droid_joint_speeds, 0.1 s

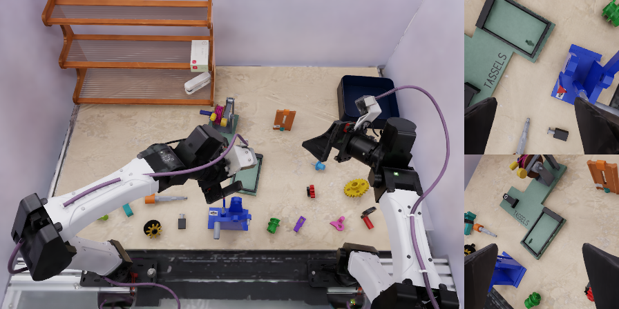R joints -9 54 45 -17 -46 12, 285 -217 244, 71 62 -32, 43 -75 -50, 90. L joints -51 78 65 -39 7 22, 212 31 173, 28 -56 -78, -94 -30 -13, 84. Camera -154 12 966, 48 -1 -88, 0 -100 1

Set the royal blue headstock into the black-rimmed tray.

[0.00, 0.00, -0.01, 0.01, 0.00, 0.00, 0.00, -0.23, 0.26, -0.14, 0.04, 0.14, 0.25, 0.01]
